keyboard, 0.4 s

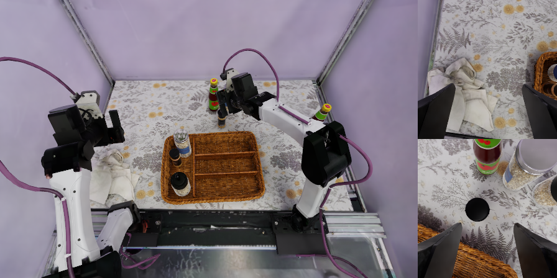R 71 690 563, -34 64 68, 89 -1 46, 66. L -343 578 369, -10 58 81, 99 0 11, 85. Camera 855, -2 86 50, 100 2 0

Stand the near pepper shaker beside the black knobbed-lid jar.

R> f12 s2 x1
